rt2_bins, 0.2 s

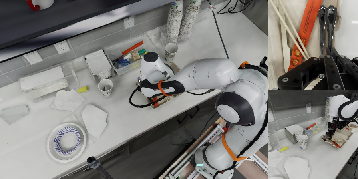R 521 15 68, -1 1 -100, 21 98 1, 7. Camera 173 421 1119, 34 -30 -89, -65 -76 1

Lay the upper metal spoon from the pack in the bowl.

0 129 151 159 136 137 116 255
